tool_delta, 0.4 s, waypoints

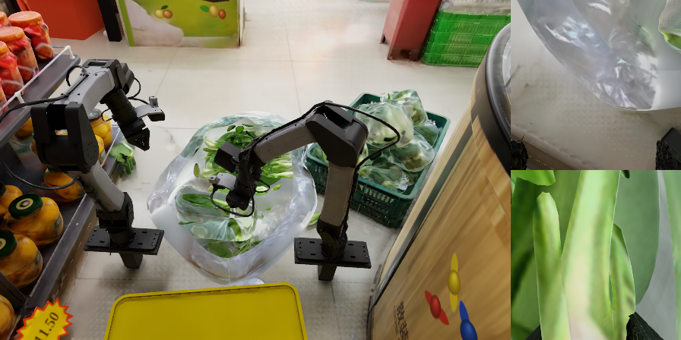R -46 768 665, -22 97 8, 36 0 93, 31. L -338 604 785, 19 97 11, 53 0 -85, 66. Camera 917, 1 67 74, 100 -1 0

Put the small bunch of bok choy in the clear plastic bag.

R500499499501499500496 L499500501500500500499
